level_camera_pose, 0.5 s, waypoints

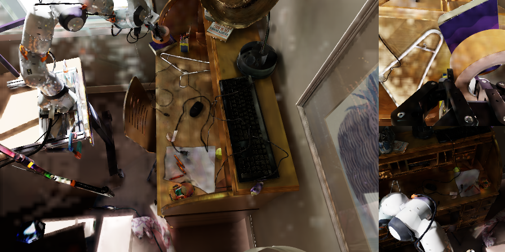R -191 1201 1229, 35 93 2, -10 2 99, 25. Camera 1320, -1 90 44, 100 1 0
R452800557535593502490502599025

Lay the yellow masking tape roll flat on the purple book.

R455813560538593503493500600000
